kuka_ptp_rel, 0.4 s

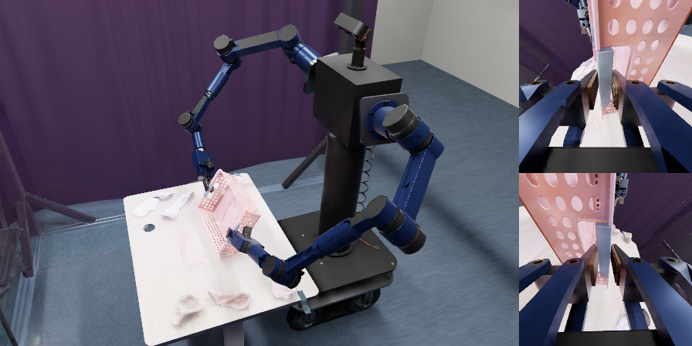R joints -30 56 -55 7 -52 22, 502 -122 142, 6 93 -36, 82 16 55, 15. L joints 41 49 -63 -12 -51 -9, 487 165 141, 9 -93 -36, -83 13 -54, 16. Camera 774 1242 1159, -28 -78 -56, -94 34 0

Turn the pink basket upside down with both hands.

R: PTP_REL {A1 -1.08, A2 -0.07, A3 -1.15, A4 1.69, A5 0.75, A6 13.80}
R: GRIP(12.4)
L: PTP_REL {A1 1.08, A2 0.14, A3 0.48, A4 -0.84, A5 -1.22, A6 -14.77}
L: GRIP(12.1)
